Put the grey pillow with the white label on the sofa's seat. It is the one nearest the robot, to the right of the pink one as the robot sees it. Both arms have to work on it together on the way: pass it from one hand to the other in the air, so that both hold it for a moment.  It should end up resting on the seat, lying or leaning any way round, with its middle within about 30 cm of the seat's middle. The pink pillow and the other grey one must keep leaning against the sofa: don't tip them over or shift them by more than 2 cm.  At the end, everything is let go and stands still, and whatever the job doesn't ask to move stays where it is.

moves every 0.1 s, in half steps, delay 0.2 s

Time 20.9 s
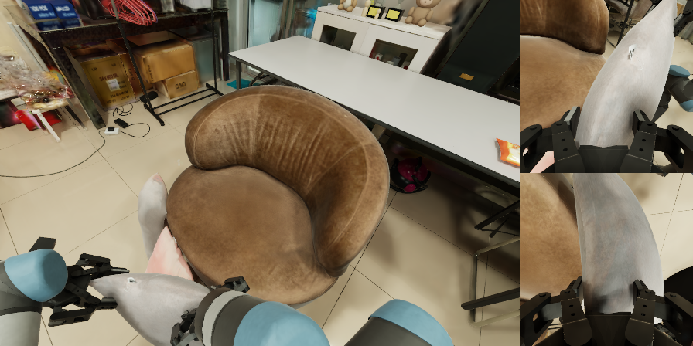C547 R479624272458586529429489430050 L433637281585552511527476407055

R493504511501494515490 L489466499505494515490
R493504511501494515490 L489466499505494515490
R493502511501494515490 L490464501506494517490
R493504511500494513490 L492464501506494517490
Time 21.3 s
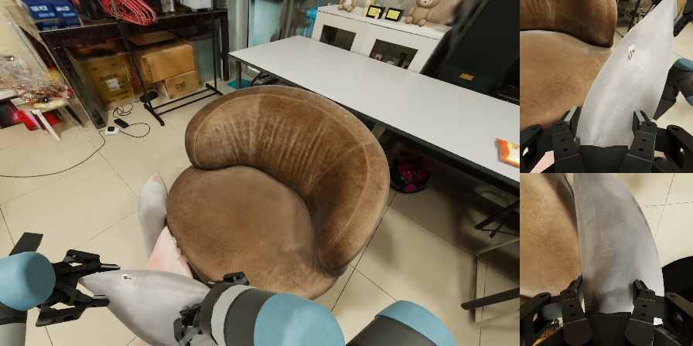C547 R478624274450582528433484428050 L430632281579559516533481407055

R493504511500494513490 L494466500505496515490
R493504511500492513490 L494466500505496515490
R493504511500492513490 L496464499505496515490
R494502513501492515490 L496462499506494517490
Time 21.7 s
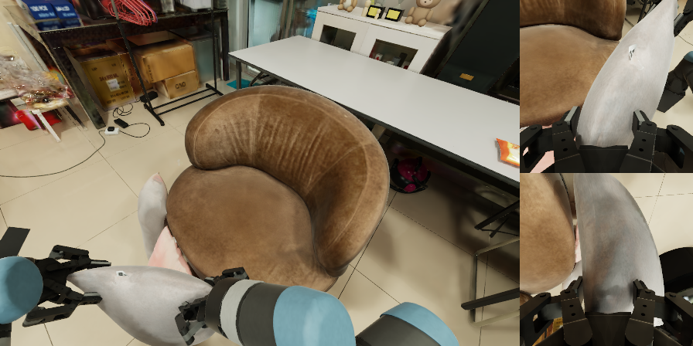C547 R477623276442577527437479425050 L428627282573566520537486408055

R494502513501494515490 L497462499506494517490
R495504510500494513490 L500466500505496515490
R495504510500494513490 L500466500505496515490
R493502511501492515490 L502466499505496515490
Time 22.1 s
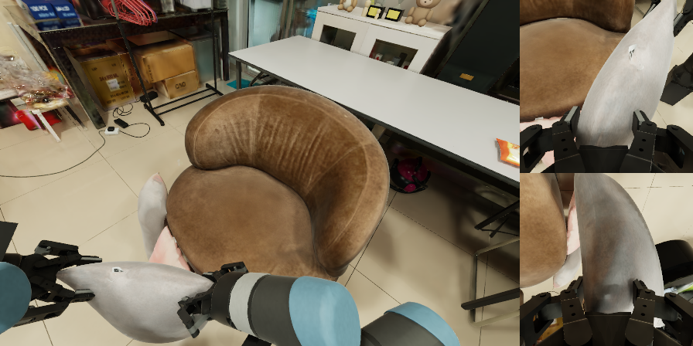C547 R476623278435572525443475422049 L427621282564573524542492410055

R494502513501492516490 L502462499506494517490
R494502513501492515490 L502462499506494517490
R495502510502494512490 L504466499504496513490
R495502510502494512490 L506468498504496513490
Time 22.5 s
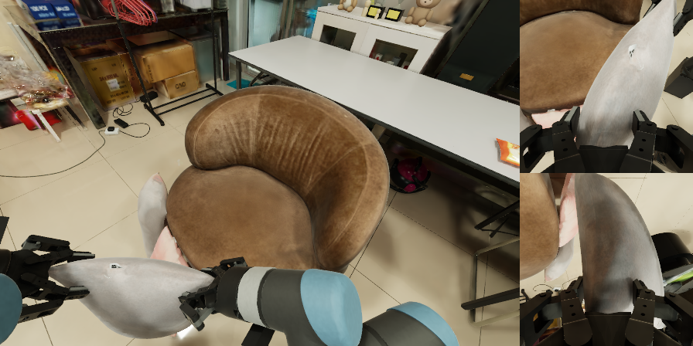C547 R475622280428565523449471419049 L426616282556578528546499411055

R495502510503492514490 L508466497505494515490
R494502513501490516490 L507462496508494516490
R492502513501490516490 L507460496508494516490
R493502511500494513490 L508468497506496513490
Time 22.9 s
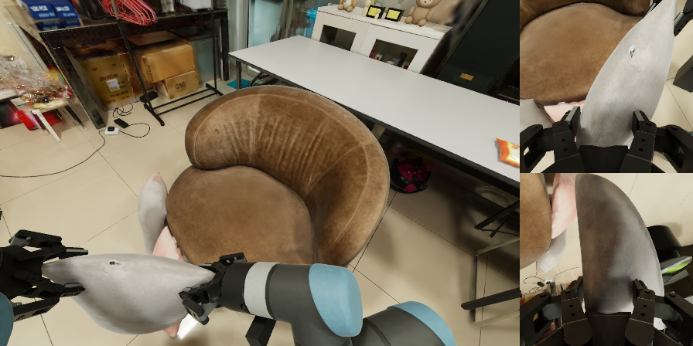C547 R474622282422559521455469416049 L426611282547583532550505413054

R495502510502494512490 L509468497505494515490
R496502512503492514490 L511468496505494515490
R494500515503490516490 L513462496506494517490
R494500515503490516490 L513462496508494516490
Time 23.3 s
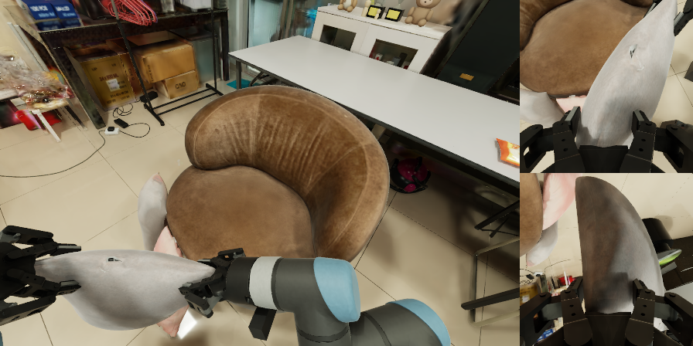C547 R473621284416552518461467414049 L426606282537586536552513416054

R495500510502492512490 L513470496506496513490
R495502510503492514490 L515472495506496513490
R496502512503492514490 L515470495507494515490
R499500509502494512536 L513476496506496511490
